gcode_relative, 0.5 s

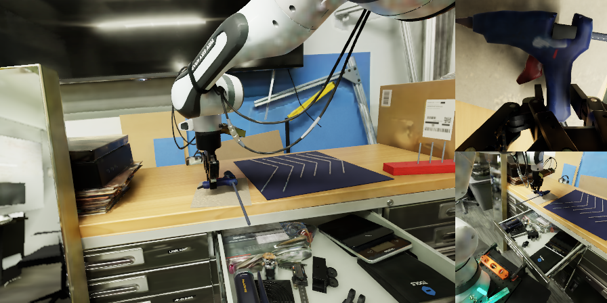R 711 203 46, 2 0 -100, -100 6 -2, 31. Camera 73 357 298, 92 -31 -23, -33 -94 -7

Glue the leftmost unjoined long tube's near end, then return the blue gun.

G91 G1 X0.3 Y0.0 Z-0.9 A0.1 B0.0 C0.1 S0.1
